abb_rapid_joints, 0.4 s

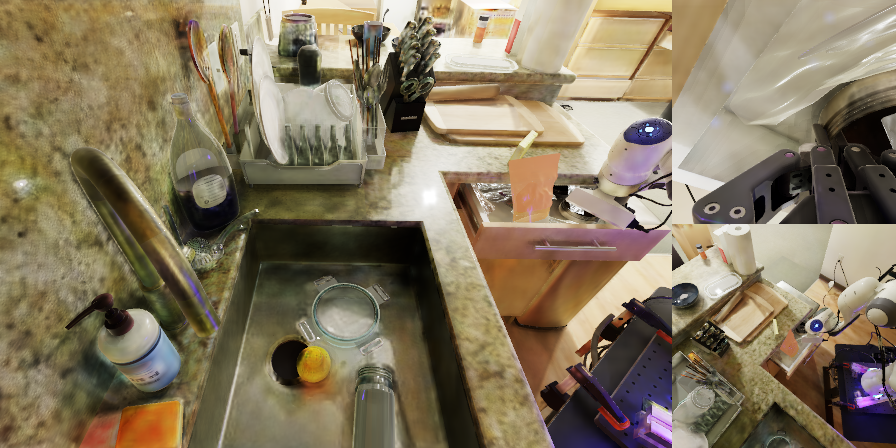R joints -47 36 0 -125 -91 162 131, 378 -400 -104, 0 -45 -89, 100 -1 0, 7. Camera 267 618 494, 58 -44 -68, -59 -81 2
MoveAbsJ [-46.5,35.6,0.1,-125.2,-91.3,161.8,131.3], vmax, fine, tool0;
g_MoveTo 7.0;

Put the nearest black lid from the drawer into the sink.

MoveAbsJ [-53.0,25.7,5.9,-134.3,-62.5,159.4,99.7], vmax, fine, tool0;
g_MoveTo 0.1;
